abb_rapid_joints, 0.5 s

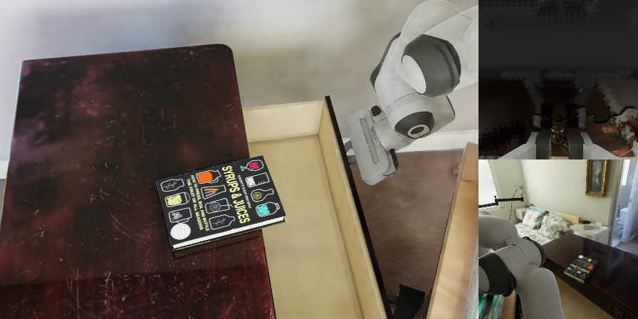R joints -44 88 -12 -82 99 117 -120, 383 -360 -232, 69 39 -60, 49 -87 0, 13. Camera 292 556 978, 22 -54 -81, -93 -38 0
MoveAbsJ [-43.8,87.7,-12.4,-81.7,99.0,117.1,-119.6], vmax, fine, tool0;
g_MoveTo 12.5;

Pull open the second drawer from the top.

MoveAbsJ [-44.4,85.9,-13.3,-84.1,98.6,116.0,-119.7], vmax, fine, tool0;
g_MoveTo 58.2;
